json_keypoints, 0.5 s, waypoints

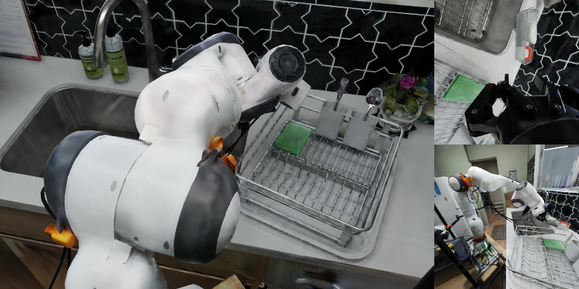R 537 400 197, 34 59 -73, 23 70 67, 58. Camera 1 -210 848, 37 57 -73, 84 -55 0
{"arm": {"points": [496.2, 328.8, 284.5, 527.8, 372.3, 170.2, 545.4, 427.5, 223.1]}}

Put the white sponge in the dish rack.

{"arm": {"points": [469.9, 520.0, 256.5, 509.2, 528.5, 136.9, 503.9, 600.7, 165.8]}}
